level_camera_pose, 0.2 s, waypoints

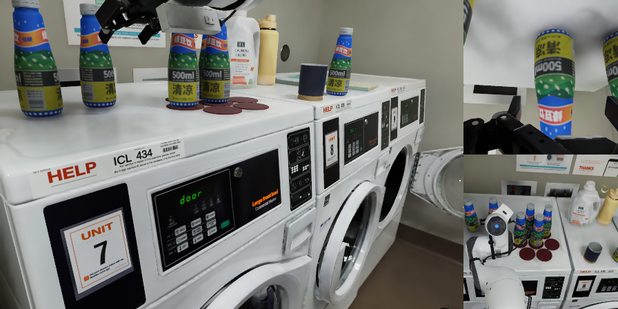R -219 3 664, -63 63 45, -57 2 -82, 85. Camera 145, 2 33 94, 100 -5 0
R445501416437563545443502418085

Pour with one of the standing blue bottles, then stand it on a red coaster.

R440500418435561547442500419084
